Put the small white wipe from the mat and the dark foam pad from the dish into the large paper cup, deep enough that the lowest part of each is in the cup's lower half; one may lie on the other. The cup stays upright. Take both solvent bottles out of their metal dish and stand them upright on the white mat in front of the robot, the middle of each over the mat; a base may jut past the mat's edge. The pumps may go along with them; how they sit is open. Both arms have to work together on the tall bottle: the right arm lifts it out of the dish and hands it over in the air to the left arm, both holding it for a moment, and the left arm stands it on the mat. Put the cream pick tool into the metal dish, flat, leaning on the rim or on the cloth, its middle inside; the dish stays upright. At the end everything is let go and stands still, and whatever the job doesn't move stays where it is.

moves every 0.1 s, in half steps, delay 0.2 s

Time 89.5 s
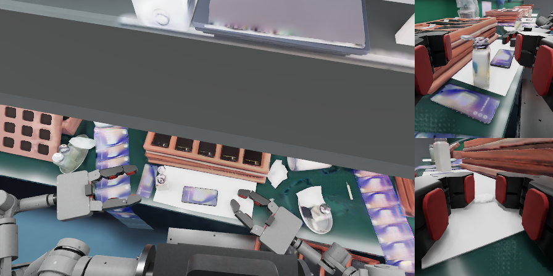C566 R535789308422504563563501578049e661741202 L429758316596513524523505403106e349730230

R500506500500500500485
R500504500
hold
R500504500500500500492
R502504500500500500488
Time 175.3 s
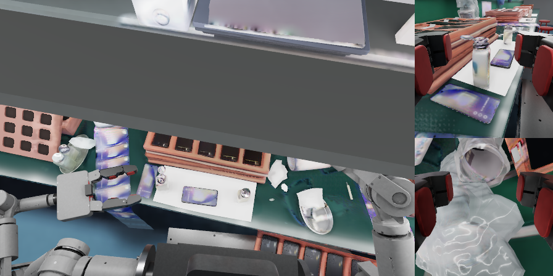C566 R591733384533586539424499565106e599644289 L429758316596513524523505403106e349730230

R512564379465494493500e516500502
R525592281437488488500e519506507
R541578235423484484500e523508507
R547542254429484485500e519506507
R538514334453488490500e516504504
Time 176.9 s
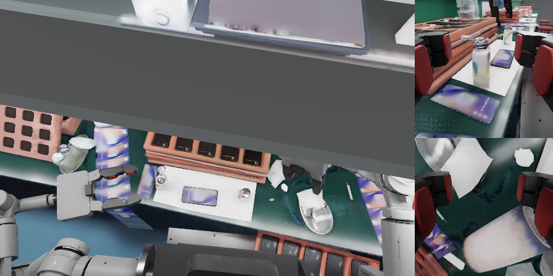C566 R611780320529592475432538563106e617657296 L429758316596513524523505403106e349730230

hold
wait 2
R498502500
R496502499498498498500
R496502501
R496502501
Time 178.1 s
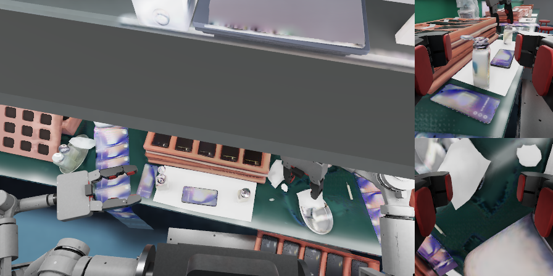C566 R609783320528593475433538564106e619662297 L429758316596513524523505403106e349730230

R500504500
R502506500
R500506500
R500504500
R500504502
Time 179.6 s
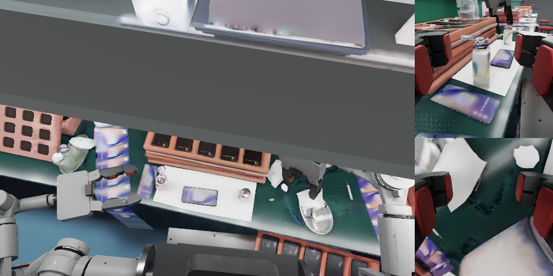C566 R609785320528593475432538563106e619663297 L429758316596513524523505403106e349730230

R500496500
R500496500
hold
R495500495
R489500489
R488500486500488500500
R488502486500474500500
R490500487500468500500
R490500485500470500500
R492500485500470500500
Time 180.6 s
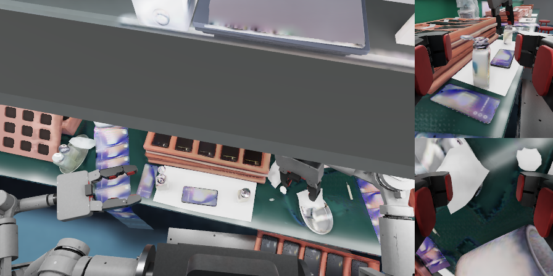C566 R606785316532592479424538553106e619661297 L429758316596513524523505403106e349730230

R492500485500470500500
R494500485500470500500
R494500485500470500500
R494500485500470502500
R496500483500470502500
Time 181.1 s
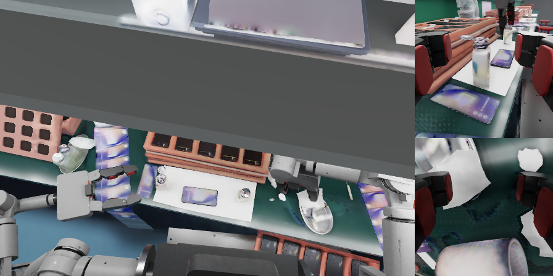C566 R604785312537592489413539530106e619657296 L429758316596513524523505403106e349730230

R499500490500482500500
R499500492
R497500490
R498500488
R497500490
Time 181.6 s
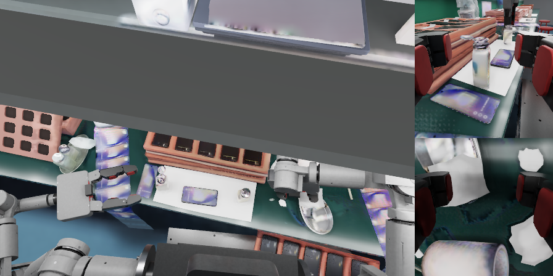C566 R604785309538592494409538517106e620654294 L429758316596513524523505403106e349730230

R497500490
R497500490
R499500494
R499500494
R499500494
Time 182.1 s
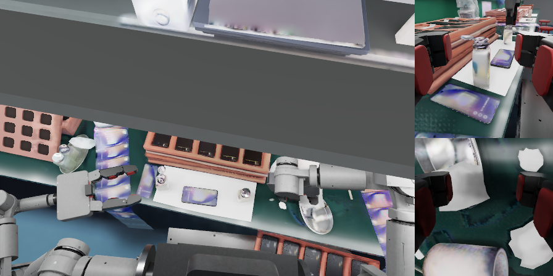C566 R603785306538592494409538517106e620653294 L429758316596513524523505403106e349730230

R497500494
R499500496
R499500496
R499500496
R499502494
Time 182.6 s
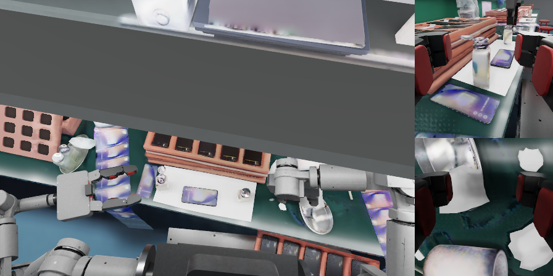C566 R603785305538592494409538517106e620653294 L429758316596513524523505403106e349730230

R499500494
R499500496
R499500496
R499500496
R499500494
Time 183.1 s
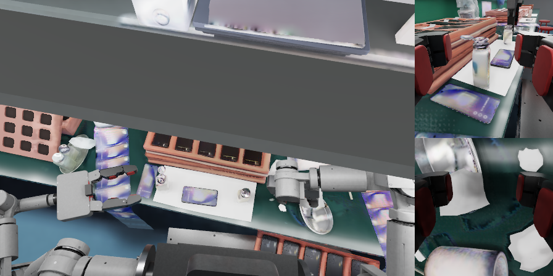C566 R603785304538592494409538518106e619653294 L429758316596513524523505403106e349730230

R499500496
R499500496
hold
hold
hold
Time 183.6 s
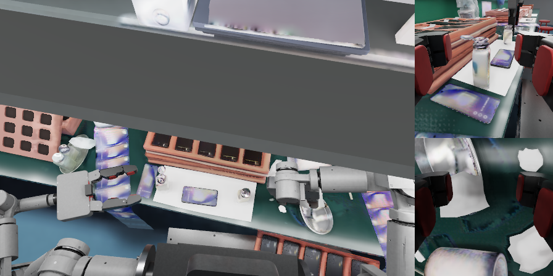C566 R603785303538592494409538517106e619652294 L429758316596513524523505403106e349730230

hold
R498502488
R495502477
R496500483
R496500483
R495500477
R496500471
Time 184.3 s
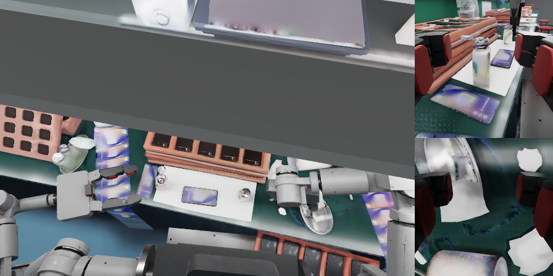C566 R602785299538592494409538519106e619652294 L429758316596513524523505403106e349730230

R498500484
R496500483
R495500477
R494500471
R496500481
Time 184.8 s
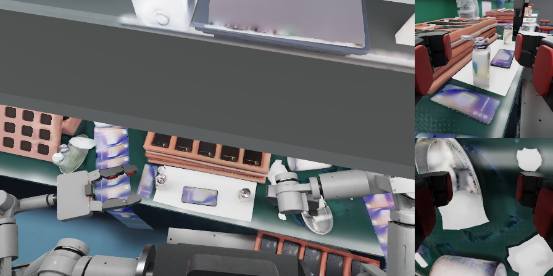C566 R600785293538592494409538519106e618651293 L429758316596513524523505403106e349730230

R496500483
R495500477
R495500473
R495500475
R495500475
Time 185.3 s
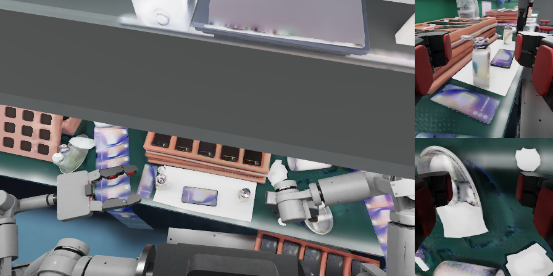C566 R599785288538592494409538519106e617649293 L429758316596513524523505403106e349730230

R495500479e487486494
R496500485e489486494
R499500494
hold
R501498504
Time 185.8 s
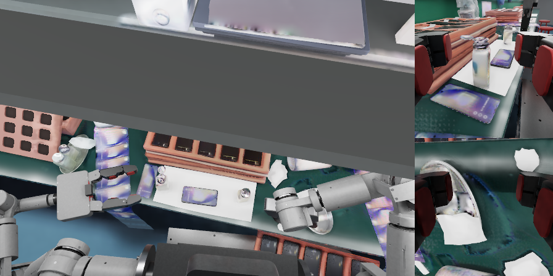C566 R598785283537593494409538518106e615647292 L429758316596513524523505403106e349730230

R503494508
R503480508
R501466510
R501452510
R503442508e509460475
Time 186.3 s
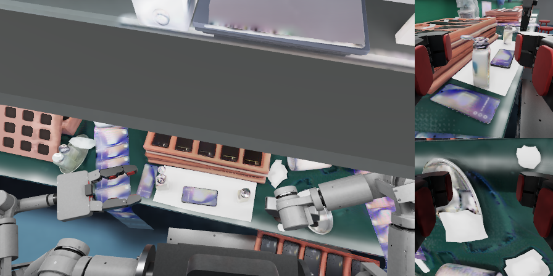C566 R598781284537593494409538518106e616645291 L429758316596513524523505403106e349730230

R502466502e502472482
R500490500
hold
hold
hold
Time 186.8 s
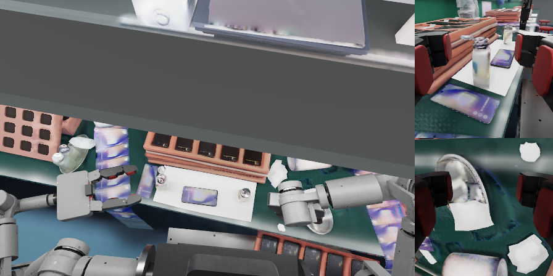C566 R599774286538593494409538518106e619640287 L429758316596513524523505403106e349730230

R502500500e504500501
R508498499498504502500e514500500
R516496498494508503500e529500496
R525496495491514505500e541502493
R533496492489518505500e554504491
R538494487487520508500e564506486
R541494483486522512500e580506478
R541494477484526514500e589512471
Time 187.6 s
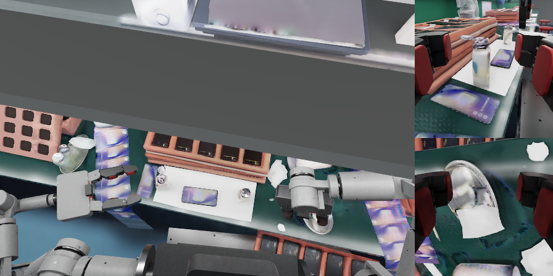C566 R605773284531593482410535526106e630641285 L429758316596513524523505403106e349730230

R540496471482528518500e593516466
R537496465481530524500e599520455
R534496458480534528500e605524441
R524496457482534532500e600530432
R518498458483536538500e599536420
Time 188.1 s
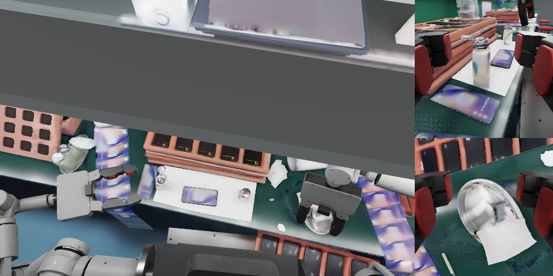C566 R616772276506592461414524544106e654646274 L429758316596513524523505403106e349730230

R512498455486538543500e597544410
R504496454490540543500e590548397
R497494461494540546500e577554389
R495494465498540548500e564558385
R492492473502544549500e553560376
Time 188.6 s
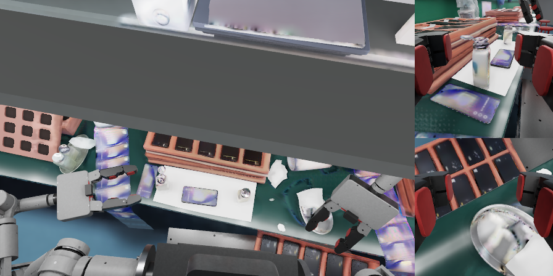C566 R619771265458580457428500570106e677657249 L429758316596513524523505403106e349730230

R491492475506546547500e539562370
R493494479512548546500e524564364
R494494485515548542500e509564368
R497496490517548539500e495564370
R502498488520548533500e480560374
